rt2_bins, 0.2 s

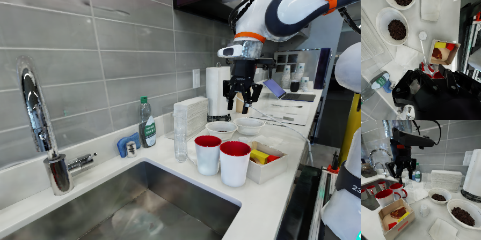R 343 -112 191, 6 8 -100, -98 21 -5, 58. Camera 92 452 354, 65 -70 -31, -74 -67 -4

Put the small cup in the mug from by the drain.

0 132 116 120 121 132 101 87
